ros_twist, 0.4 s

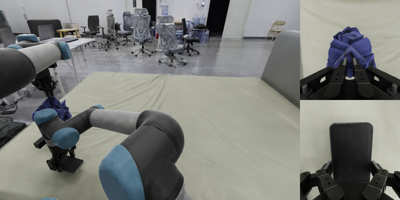R 284 462 48, 0 0 -100, 98 -19 0, 73. L 526 639 289, 0 0 -100, 11 -99 0, 10. Camera -143 6 692, 85 9 -52, 11 -99 0

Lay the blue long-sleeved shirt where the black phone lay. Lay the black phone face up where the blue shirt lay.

right_twist: {linear: {x: -0.003, y: -0.001, z: -0.022}, angular: {x: 0.00, y: 0.00, z: 0.00}}
right_gripper: {position: 0.033}
left_twist: {linear: {x: 0.000, y: 0.000, z: 0.000}, angular: {x: 0.00, y: 0.00, z: 0.00}}
left_gripper: {position: 0.000}
